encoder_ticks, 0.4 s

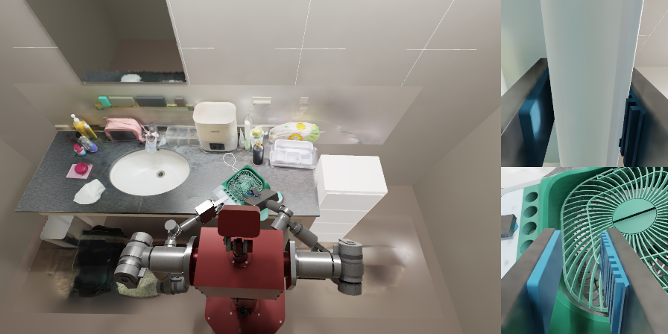R joints 119 -96 35 101 9 -69 -149, 399 3 216, 54 61 -58, 61 -76 -23, 21. L joints -69 -102 92 -105 -81 52 6, 391 113 160, 63 -78 -2, 1 -2 100, 25. Camera -191 -41 1434, 53 2 -85, 4 -100 0
3403,956,2450,3201,2153,1267,358,21,1260,891,3096,849,1123,2638,2120,25

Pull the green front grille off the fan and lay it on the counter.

3607,946,2328,3141,2270,1107,367,20,1260,891,3096,849,1123,2638,2120,0
